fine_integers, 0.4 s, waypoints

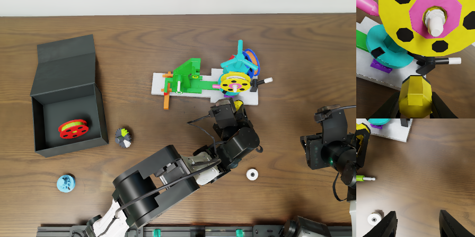R 234 -270 211, 56 12 -82, 19 -98 -1, 38. L 359 -125 90, 90 -27 -35, -2 -82 58, 24. Camera 42 40 915, 33 2 -94, 0 -100 -2
23396,-27049,21133,-29196,-2763,-9187,3765,35896,-12460,9025,21849,4114,13692,2445

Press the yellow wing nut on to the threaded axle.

23403,-27032,21140,-29205,-2758,-9166,3842,33383,-11520,12295,18722,5637,16489,0
